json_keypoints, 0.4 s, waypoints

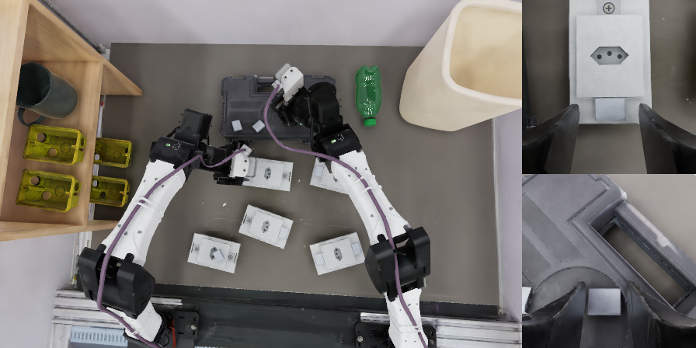R 594 12 85, 59 67 -45, 75 -66 -1, 36. L 415 85 82, -8 -79 -60, -99 10 -1, 50. Camera 314 -1 861, 11 6 -99, 4 -100 -6
{"right": {"points": [523.3, -68.9, 138.0, 573.0, 30.6, 84.8, 615.0, -6.6, 84.2]}, "left": {"points": [423.9, 180.4, 154.5, 379.6, 88.8, 81.9, 449.5, 81.6, 82.3]}}

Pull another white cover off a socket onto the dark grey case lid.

{"right": {"points": [496.0, -72.6, 179.9, 539.9, 28.0, 130.5, 556.5, 17.2, 127.4]}, "left": {"points": [421.1, 179.2, 151.0, 376.3, 87.7, 78.6, 446.3, 80.5, 78.5]}}
